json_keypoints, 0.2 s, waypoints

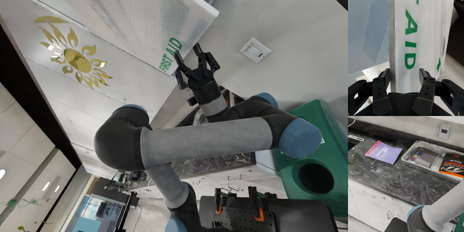R 443 -331 724, 46 -33 82, -67 47 57, 50. Camera 59 -550 767, 57 79 -22, 24 -42 -88
{"arm": {"points": [388.3, -290.4, 624.8, 466.8, -347.2, 703.8, 419.6, -313.9, 743.5]}}

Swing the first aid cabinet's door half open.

{"arm": {"points": [364.9, -258.8, 627.2, 436.1, -323.6, 706.9, 392.6, -285.3, 746.2]}}
